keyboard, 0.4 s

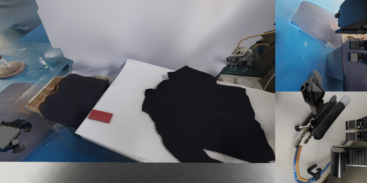R 961 633 302, 0 100 0, -98 0 18, 72, tips -59 -52 145, -79 -134 144, -56 -153 142, -6 -90 63. L -624 705 254, -12 99 -8, -41 2 91, 86, tips -59 65 140, -76 159 130, -55 188 129, -11 105 32. Base. Camera 775, 0 76 64, 100 0 0

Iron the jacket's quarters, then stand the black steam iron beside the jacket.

R> d1 r3 z3
